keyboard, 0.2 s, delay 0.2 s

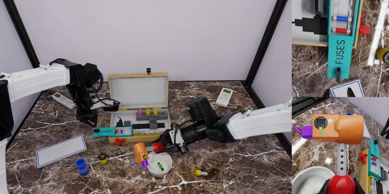R 34 557 397, -89 45 -8, -30 -44 84, 30. L -208 568 518, 14 99 1, 17 -2 -98, 25. Camera 663, -1 65 76, 100 1 0

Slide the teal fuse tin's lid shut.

R> d1 f2 w2 k2 e1 l1 x12 L> f9 e1
